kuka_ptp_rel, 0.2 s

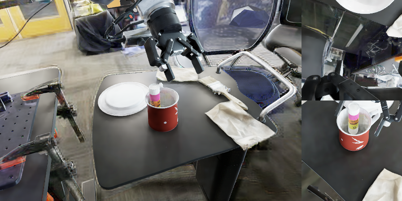R joints 14 29 -2 -125 -67 126 134, 527 -52 179, 11 -75 -65, 94 29 -18, 88. Camera 346 -420 431, 18 77 -62, 95 -29 -8

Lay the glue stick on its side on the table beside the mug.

PTP_REL {A1 2.38, A2 0.71, A3 0.79, A4 -0.72, A5 1.33, A6 -2.28, A7 6.09}
